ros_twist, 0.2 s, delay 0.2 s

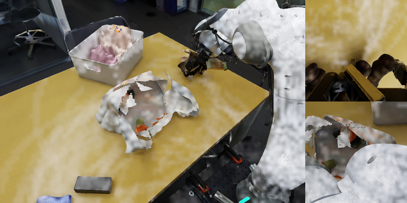R 629 -179 45, 35 35 -87, 9 91 41, 63. Camera -21 495 746, 59 -38 -71, -55 -84 0

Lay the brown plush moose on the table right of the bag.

twist: {linear: {x: 0.004, y: 0.002, z: -0.001}, angular: {x: 0.00, y: 0.00, z: 0.00}}
gripper: {position: 0.024}
